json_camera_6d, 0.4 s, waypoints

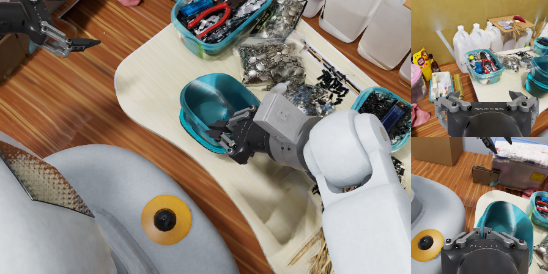R 6 -12 866, -59 -8 81, 45 -86 24, 7. L -204 -207 889, 74 -14 66, 44 85 -31, 101. Camera 930, 0 -35 -94
{"right": {"position": [0.006, -0.012, 0.866], "rotation": [-0.678, -0.500, -0.540, 0.446, -0.863, 0.239], "gripper": 0.007}, "left": {"position": [-0.204, -0.207, 0.889], "rotation": [0.519, -0.517, -0.681, 0.436, 0.845, -0.309], "gripper": 0.101}}

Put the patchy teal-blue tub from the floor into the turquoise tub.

{"right": {"position": [0.005, -0.008, 0.874], "rotation": [-0.677, -0.500, -0.540, 0.445, -0.862, 0.241], "gripper": 0.000}, "left": {"position": [-0.204, -0.207, 0.889], "rotation": [0.519, -0.518, -0.680, 0.438, 0.844, -0.309], "gripper": 0.102}}
